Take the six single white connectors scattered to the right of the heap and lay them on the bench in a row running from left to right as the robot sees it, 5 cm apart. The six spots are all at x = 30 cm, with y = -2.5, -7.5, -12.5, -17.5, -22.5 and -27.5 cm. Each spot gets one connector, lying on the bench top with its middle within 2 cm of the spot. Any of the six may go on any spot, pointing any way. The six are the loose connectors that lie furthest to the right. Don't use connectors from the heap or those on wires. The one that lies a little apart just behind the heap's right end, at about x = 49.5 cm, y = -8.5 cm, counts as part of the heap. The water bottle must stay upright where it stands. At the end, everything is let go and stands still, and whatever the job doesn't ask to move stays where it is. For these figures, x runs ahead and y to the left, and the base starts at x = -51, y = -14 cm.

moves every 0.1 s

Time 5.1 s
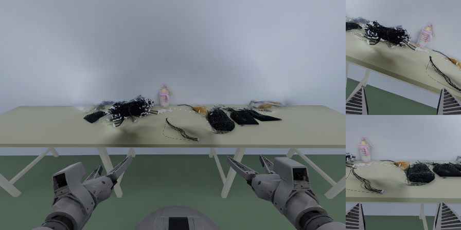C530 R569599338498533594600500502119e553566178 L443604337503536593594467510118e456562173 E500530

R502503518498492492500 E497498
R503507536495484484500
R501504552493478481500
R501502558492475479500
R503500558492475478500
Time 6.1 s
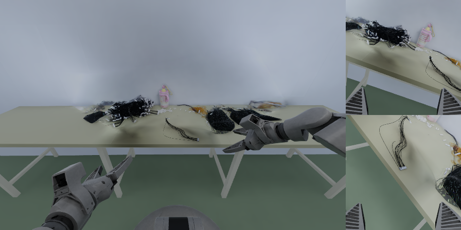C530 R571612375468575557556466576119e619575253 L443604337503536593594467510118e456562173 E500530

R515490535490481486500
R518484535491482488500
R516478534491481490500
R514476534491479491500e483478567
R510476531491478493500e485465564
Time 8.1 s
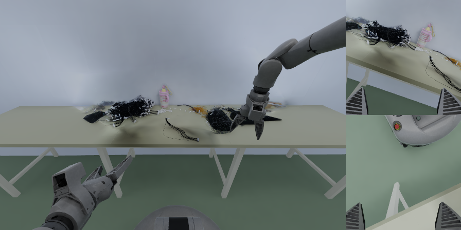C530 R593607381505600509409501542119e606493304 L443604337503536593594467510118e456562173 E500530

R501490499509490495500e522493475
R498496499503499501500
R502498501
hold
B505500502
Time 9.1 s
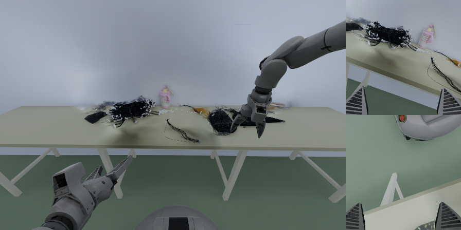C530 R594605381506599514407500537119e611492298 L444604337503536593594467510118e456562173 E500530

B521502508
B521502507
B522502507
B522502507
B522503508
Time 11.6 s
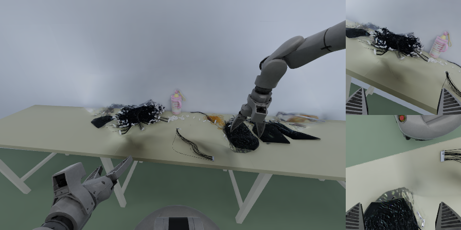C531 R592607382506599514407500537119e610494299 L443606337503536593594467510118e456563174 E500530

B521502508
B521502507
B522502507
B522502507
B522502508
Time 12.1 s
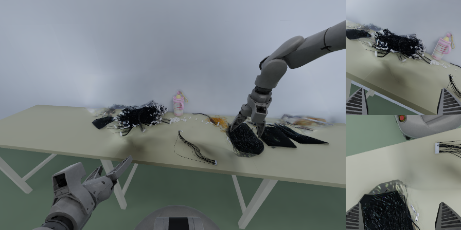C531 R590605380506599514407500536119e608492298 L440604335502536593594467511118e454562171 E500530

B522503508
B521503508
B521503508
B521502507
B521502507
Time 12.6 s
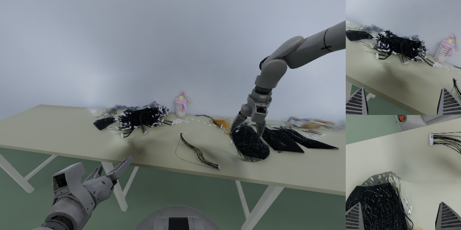C530 R593601383506599514407500536119e611488300 L443600337502536593594467511118e458558173 E500530

B522502508
B522502508
B522502508
B522502507
B522502507
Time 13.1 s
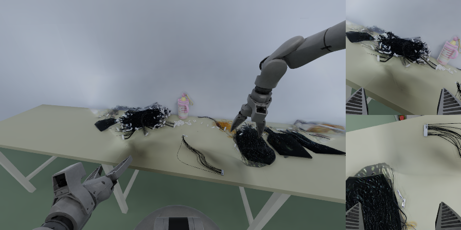C530 R593607381506599514407500536119e611494298 L443606335502536593594467511118e457564172 E500530

B521502508
B521502508
B521502508
B521502507
B522503507
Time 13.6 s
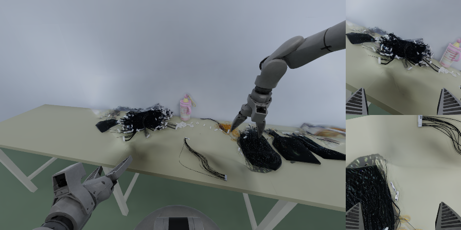C530 R595605383506599514407500537119e612492300 L445604338503536593594467510118e458562174 E500530

B522503507
B522503508
B522502508
B522502508
B522502508
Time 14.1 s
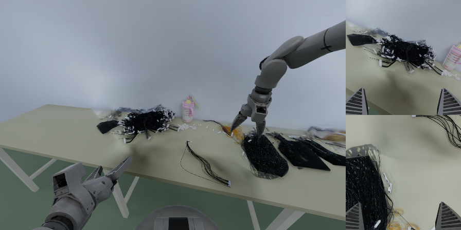C531 R593607381506599514407500538119e610494298 L443606338504536593594467509118e454563174 E500530

B521502507
B521502507
B521502507
B522502508
B522502508
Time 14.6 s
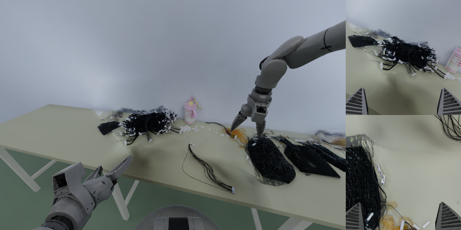C531 R594606381506599514407500537119e611493298 L444605336503536593594467510118e457563173 E500530

B522502508
B522502508
B522502507
B521502507
B521502508
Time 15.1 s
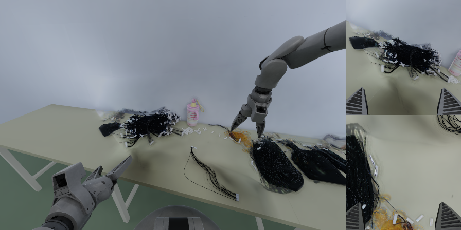C531 R592608380506599514407500536119e610495298 L442607335502536593594467511118e456565171 E500530

B521502508
B522502508
B522502507
B522502507
B522502507
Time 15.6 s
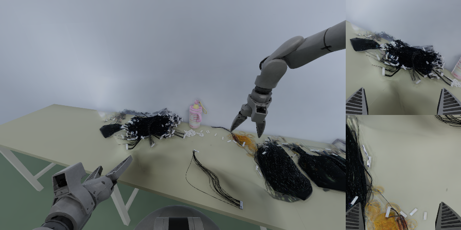C531 R594609382505599514406500535119e613496300 L445608335501536593594467512118e461566171 E500530

B522502508
B522502508
B521502508
B521502508
B521502507
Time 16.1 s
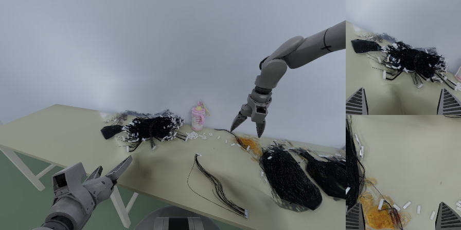C530 R594606381506599514407500537119e612493298 L444606336503536593594467510118e457563172 E500530

B522502507
B522502507
B522502508
B522502508
B522502508
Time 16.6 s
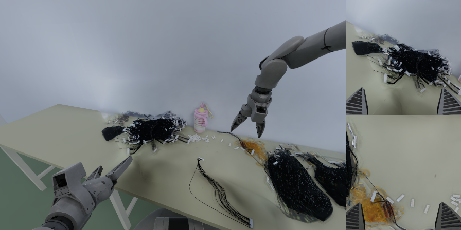C531 R589607382506599514407500536119e608494299 L440606336502536593594467511118e454563173 E500530

B522502507
B522502507
B521502508
B521502508
B521502508
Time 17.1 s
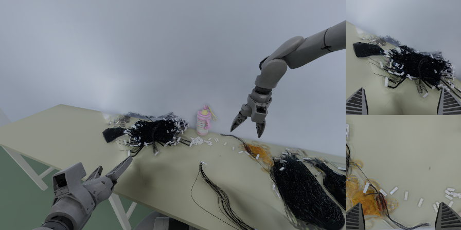C530 R593605382506599514407500536119e611492299 L443604337502536593594467510118e456562173 E500530

B522502507
B522502507
B522502507
B522502508
B522502508
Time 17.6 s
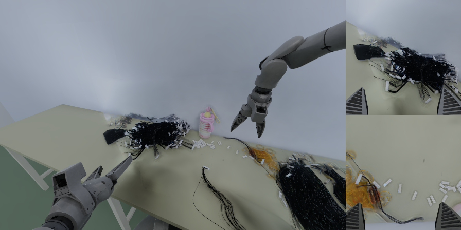C530 R589609381506599514407500536119e607496299 L439609335502536593594467511118e453566172 E500530

B522502508
B522502508
B521502507
B521502507
B521502508
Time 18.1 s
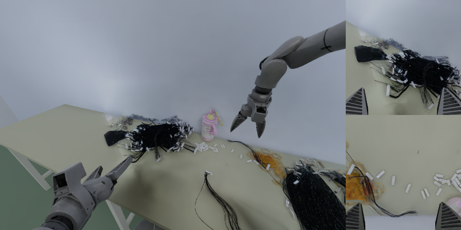C531 R593608379506599514407500536119e612495296 L444607333502536593594467511118e458564170 E500530

B517502505
B512501503
B507501502
hold
hold
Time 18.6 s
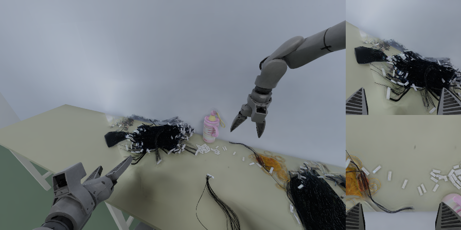C530 R594609383506599514407500536119e612497301 L444608338502536593594467511118e458566174 E500530

hold
hold
R499507501499491500460
R499514503498482499460
R499524501496475499460
R498531502495472499465e492535522
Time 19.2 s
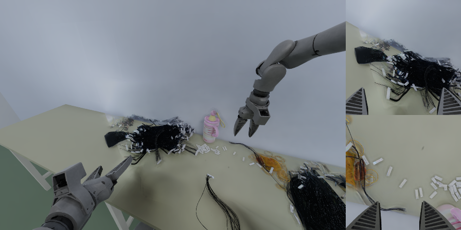C530 R593614387503599514400502507055e609502306 L444608338502536593594467511118e458566174 E500530

R499538500494471499475e489540524
R500545498493471499495
R498545500493470499500
R496544501493468499500
R495539501494467499500
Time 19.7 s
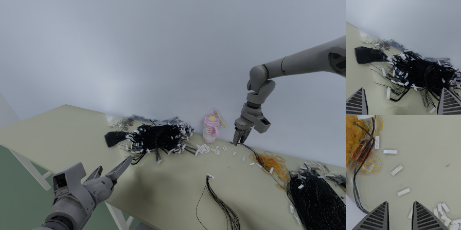C530 R594633389500600506410503456039e603517315 L444608338502536593594467511118e458566174 E500530

R494534502495466499500
R494524502496473500500
R495517502497479500500
R497509501499489500500
R497503501500497500500
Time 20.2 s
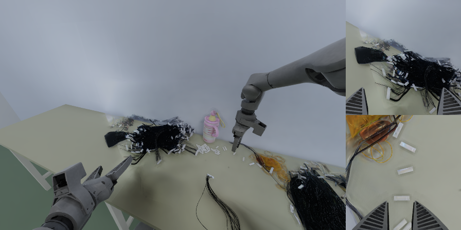C530 R592642390500600500431500427039e599521318 L444608338502536593594467511118e458566174 E500530

hold
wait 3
R501503499
R501505498
R500506496
R499506497
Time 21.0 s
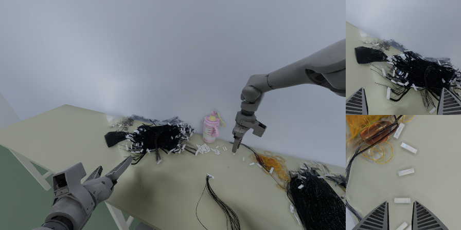C530 R593643389501600501432501427039e599522318 L444608338502536593594467511118e458566174 E500530

R498506498
R498505498
R498505500
R498506500
R497505500
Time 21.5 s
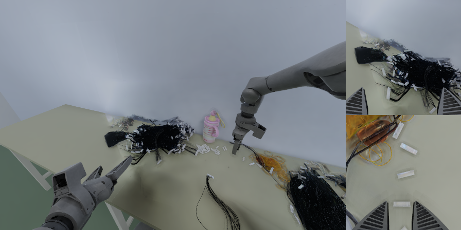C530 R593646389501600500432501427039e599523318 L444608338502536593594467511118e458566174 E500530

R497505500
R497505501
R496505501
R496504501
R496503501
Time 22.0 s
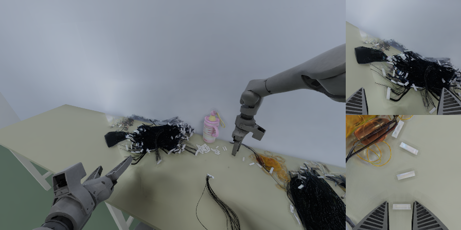C530 R593648389501600500432501427039e599525318 L444608338502536593594467511118e458566174 E500530

R496502501
R496502501
R496502501
R496502501
R496502501
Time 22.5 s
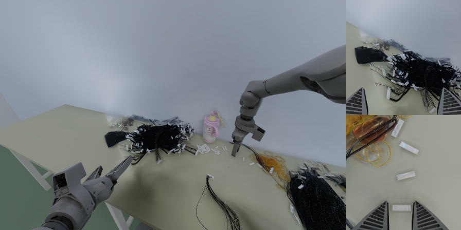C530 R593649389501600500432501427039e599525318 L444608338502536593594467511118e458566174 E500530

R496501501
R500500500
hold
R499499500
R499498499
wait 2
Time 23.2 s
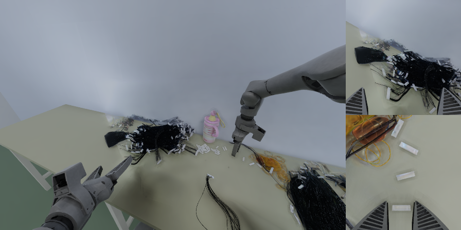C530 R593649388500600500432501427040e599525318 L444608338502536593594467511118e458566174 E500530

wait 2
R497500501
R495501502
R496501501
R497501500
R498501500
R497501500
R497501500500500500495
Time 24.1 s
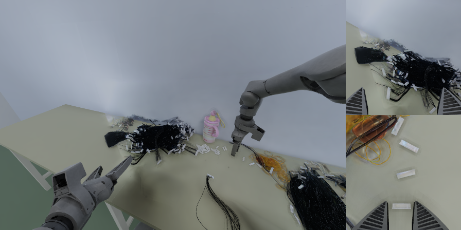C530 R593649389501600501432501427038e599525319 L444608338502536593594467511118e458566174 E500530

R497501499500500500495
R499501499499500500492
R499500499499500500492
R500496500500500500492
R501493499500500500494
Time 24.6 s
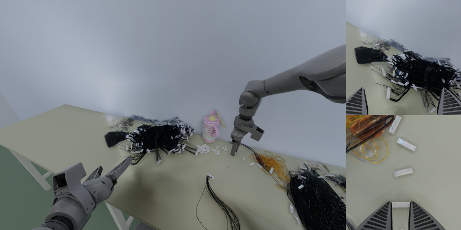C530 R592649389500600500432500427027e598525319 L444608338502536593594467511118e458566174 E500530

R502486501500500499495
R502482501500500499495
R501488500500500500506
R502495500
R502499499
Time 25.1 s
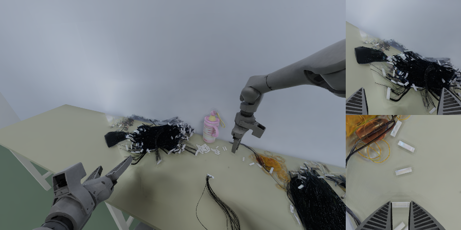C530 R592644389500600500432500427027e599522318 L444608338502536593594467511118e458566174 E500530

hold
R502499500
R502499500
R502499500
R501499501
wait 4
R491499489500499500500
R482497479500498500500
R467494467500497501500
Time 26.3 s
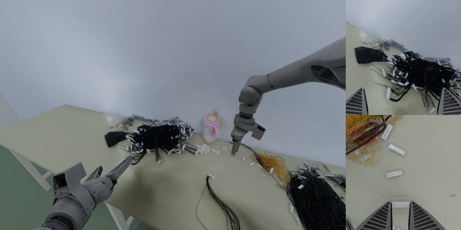C530 R588644383502600500434501425027e601518316 L444608338502536593594467511118e458566174 E500530

R460493459500497501500
R456495454500496501500
R456497453500496501500
R458501454499496501500
R461504456499496501500
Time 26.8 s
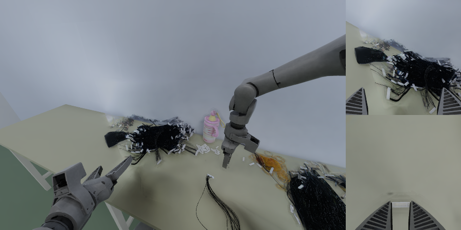C530 R567643361501600500439501421027e605512312 L444608338502536593594467511118e458566174 E500530

R472511469500497501500e503509499
R483517482500497501500e502515502
R492516488
R495510495
R496504499
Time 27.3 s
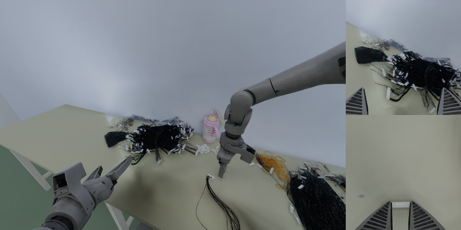C530 R562649354500600500441500419027e606515313 L444608338502536593594467511118e458566174 E500530

R497501501
R497500501
R497500501
R497500501
R497500501
R497500501
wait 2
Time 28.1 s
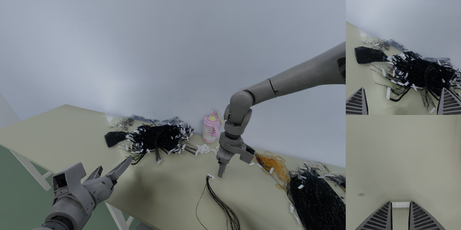C530 R561649354500600500441500419027e606515313 L444608338502536593594467511118e458566174 E500530

hold
hold
R500500499500500500514
R500499499500500500512
R500493499500500500507
R500486500
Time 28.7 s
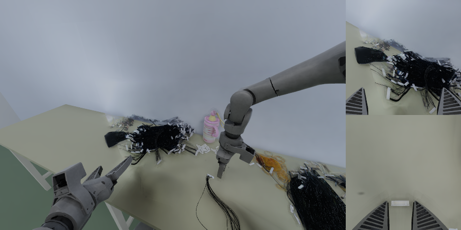C530 R561647354500600501441501419038e606515312 L444608338502536593594467511118e458566174 E500530

R512481506
R523479512500498500500
R541487524500497499500
R551494529500497499500
R553500532501497499500
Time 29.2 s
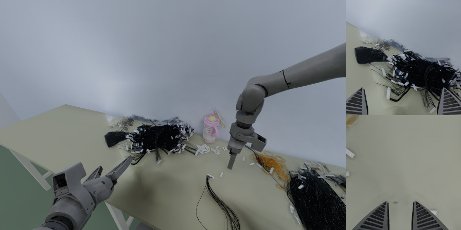C530 R577642363500600500446500416038e610512309 L444608338502536593594467511118e458566174 E500530

R551502532501497500500
R549504530500497500500
R547506528500497500500
R536505521e503514500
R528505514500498500500e502513500
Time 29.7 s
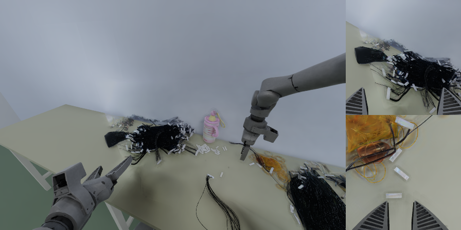C530 R598643377500600501450500413038e612516308 L444608338502536593594467511118e458566174 E500530

R515504506
R507502501
R504501499
R503501499
R504501499
R504500499
R503500499
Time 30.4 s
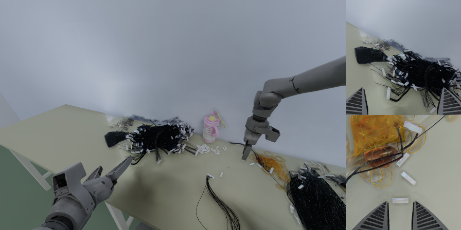C530 R601644378500600500451500413038e612518308 L444608338502536593594467511118e458566174 E500530

hold
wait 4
R500505500500499500500
R501511499500498499500
R500512499
R500510500
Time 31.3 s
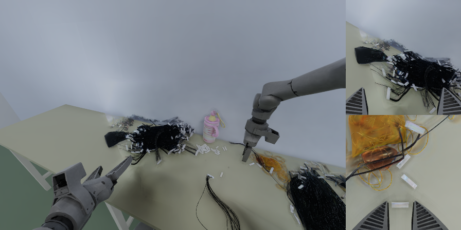C530 R601647378501600500452500412038e612519308 L444608338502536593594467511118e458566174 E500530

R499506501
R498503501
R498502501
R498502502
R498502501
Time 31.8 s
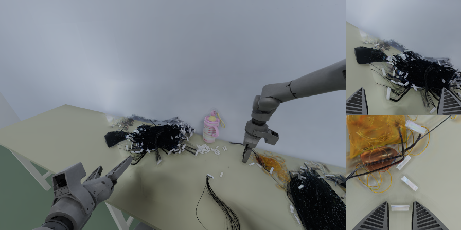C530 R602649378501600500452500412038e612520309 L444608338502536593594467511118e458566174 E500530

R498501501
R497501501500500501495
R497501501500500501495
R498501501500500501492
R498500500500500500492
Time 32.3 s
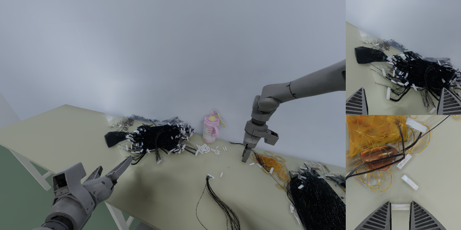C530 R601649378500600500452500412029e612520309 L444608338502536593594467511118e458566174 E500530

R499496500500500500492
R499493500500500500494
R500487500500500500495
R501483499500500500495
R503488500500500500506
